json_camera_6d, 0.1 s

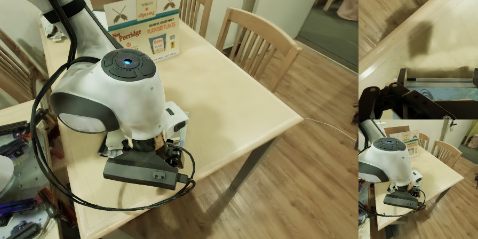R -63 135 521, 2 62 79, -99 -11 11, 89. Camera 508, 0 -62 -78
{"arm": {"position": [-0.063, 0.135, 0.521], "rotation": [-0.159, 0.777, -0.609, -0.987, -0.113, 0.114], "gripper": 0.089}}

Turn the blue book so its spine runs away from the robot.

{"arm": {"position": [-0.045, 0.105, 0.556], "rotation": [0.016, 0.782, -0.623, -1.000, 0.008, -0.014], "gripper": 0.089}}
